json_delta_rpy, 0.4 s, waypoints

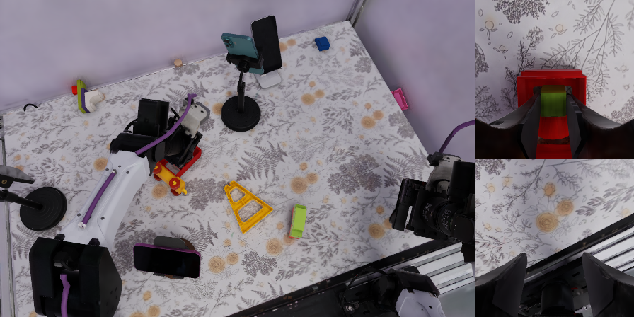R 137 -380 129, 33 -20 -92, -51 -86 0, 61. L 476 36 32, 30 -47 -83, -85 -53 0, 25. Camera 149 -6 782, 33 -10 -94, -30 -95 0

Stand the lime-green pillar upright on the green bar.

{"right": {"position": {"x": -0.1, "y": 0.1, "z": 0.0}, "rotation": {"roll": 0.0, "pitch": -0.1, "yaw": 0.0}, "grip": 0.69}, "left": {"position": {"x": 1.6, "y": -0.6, "z": 38.6}, "rotation": {"roll": -0.1, "pitch": -0.6, "yaw": 0.0}, "grip": 0.00}}
